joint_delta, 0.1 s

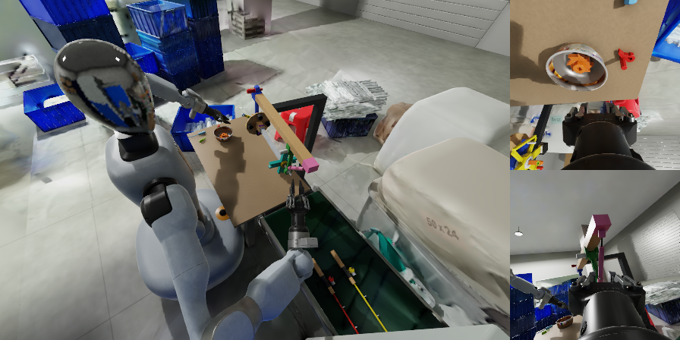R joints -60 12 -5 95 104 27 -63, 452 -245 668, 47 80 37, 88 -40 -26, 28. L joints 58 22 17 -104 81 2 -14, 468 482 494, 74 -20 -64, 22 97 -5, 43. Camera 75 -585 1304, 32 57 -76, 87 -49 0

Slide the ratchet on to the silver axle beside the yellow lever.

R500500500500500500500499 L513546540477570534444501
